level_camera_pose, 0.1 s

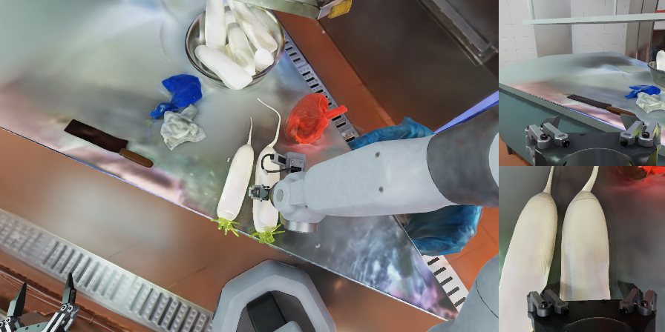R 56 744 156, -12 96 24, 99 14 -6, 86. L -410 574 -60, -20 27 94, 98 -1 22, 90. Camera 770, 0 95 30, 100 0 0
R514686289488596524599514494086 L398643235480527594598499522090

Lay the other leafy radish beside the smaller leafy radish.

R514686289488596523599514494087
